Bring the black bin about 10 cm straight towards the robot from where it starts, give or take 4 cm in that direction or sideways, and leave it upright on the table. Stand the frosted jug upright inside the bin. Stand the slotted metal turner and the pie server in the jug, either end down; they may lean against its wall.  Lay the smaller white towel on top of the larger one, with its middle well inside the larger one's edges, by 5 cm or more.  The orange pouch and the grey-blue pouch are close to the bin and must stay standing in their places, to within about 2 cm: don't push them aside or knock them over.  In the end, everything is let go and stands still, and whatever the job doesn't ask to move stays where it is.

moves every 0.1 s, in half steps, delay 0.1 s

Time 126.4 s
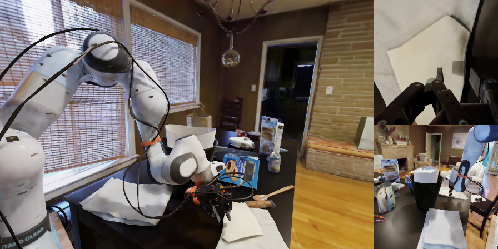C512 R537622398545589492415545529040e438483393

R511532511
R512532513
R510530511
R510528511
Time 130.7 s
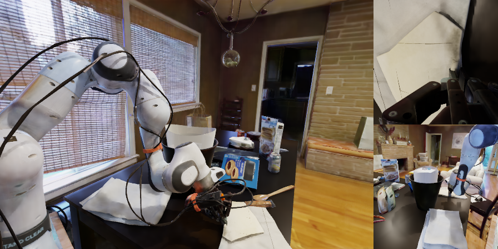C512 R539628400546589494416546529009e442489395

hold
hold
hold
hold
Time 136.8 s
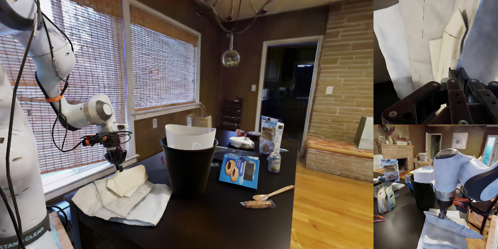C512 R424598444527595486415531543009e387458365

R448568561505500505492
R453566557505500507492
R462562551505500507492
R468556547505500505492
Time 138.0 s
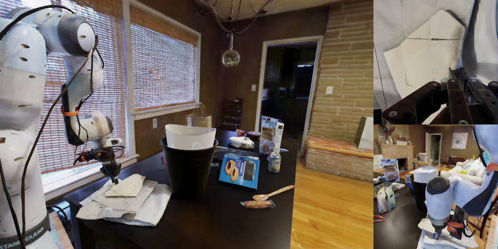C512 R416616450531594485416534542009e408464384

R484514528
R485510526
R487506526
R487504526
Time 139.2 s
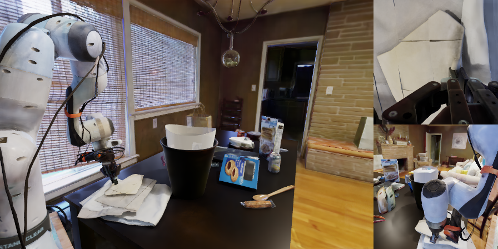C512 R414619453529595486415532542009e411467387

R500498498500500500537
R500498498500500500537
R500498498500500500534
R500498498500500500525
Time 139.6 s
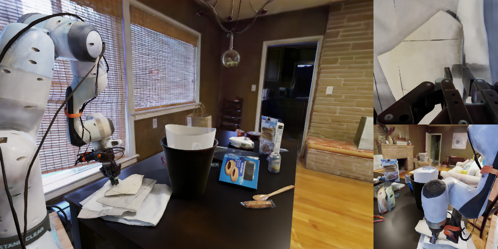C512 R414619453529595486415532542026e411467387

R500498498500500500515
R500498498500500500506
hold
hold
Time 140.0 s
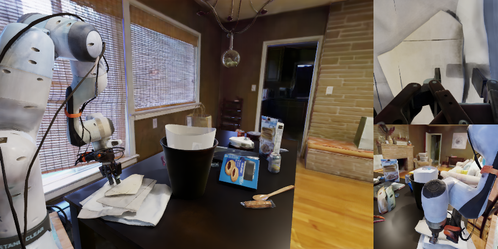C512 R414619453529595486415532542046e411467387

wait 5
R494454501
R490408501
R486366502
R494340497499498494500
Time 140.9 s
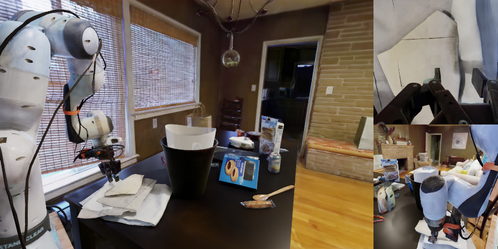C512 R411614455526596486415530543046e407465384

R498332486499496490500
R499334480499496490500
R501382478497496492500
R501430478497498494500
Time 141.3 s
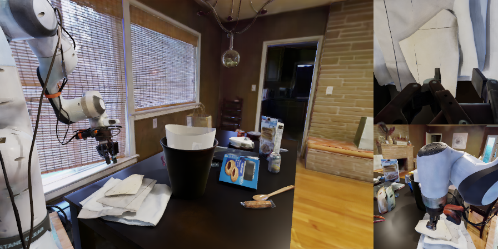C512 R410591457528595487415530544046e389459369

R499472480
R500500482494500501500
R498508484492500503500
R496508488495498505500
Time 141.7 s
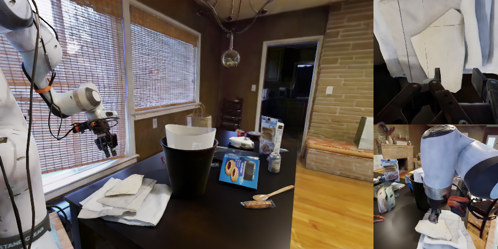C512 R410584455531594488416533543046e381458362

R495504493495498505500
R496502497
hold
hold
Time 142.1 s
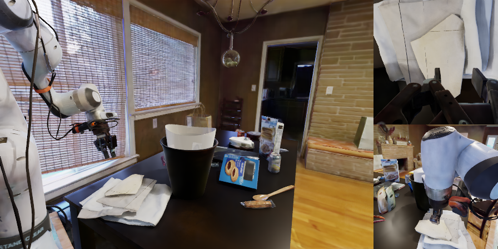C512 R410585454530594486415533542046e381458362

R501500504
R501500504
R501500504
R499500504
R499500504
R499500504
hold
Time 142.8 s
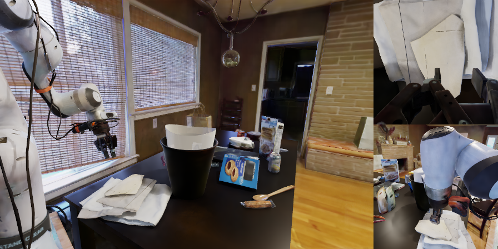C512 R410585454529595486415533542046e381458362

hold
hold
hold
hold
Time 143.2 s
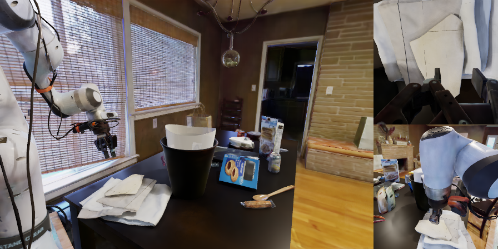C512 R410585454529595486415532542046e381458362

hold
hold
hold
hold
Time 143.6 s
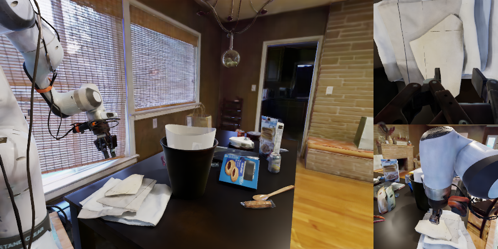C512 R410585454529595486415532542046e381458362

hold
hold
hold
hold
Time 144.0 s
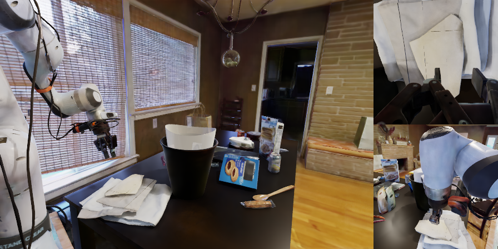C512 R410585454529595486415532542046e381458362

hold
hold
hold
hold
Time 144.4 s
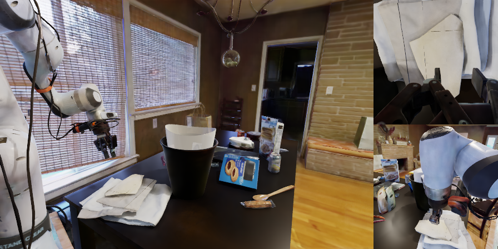C512 R410585454529595486415532542046e381458362

done
